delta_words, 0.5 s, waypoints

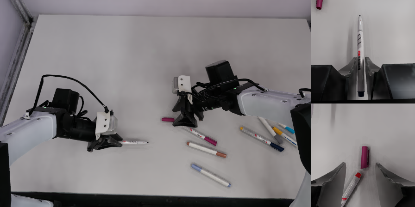R 63 731 337, -87 49 -3, 0 6 100, 45. L -110 725 251, 89 46 -1, 0 -1 -100, 9. Camera 780, 0 89 46, 100 0 0

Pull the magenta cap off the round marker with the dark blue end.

R right 53 up 12 near 7 tipaway 2 cw 6 tipright 7 open 1 L left 2 down 30 near 23 tipaway 0 close 9
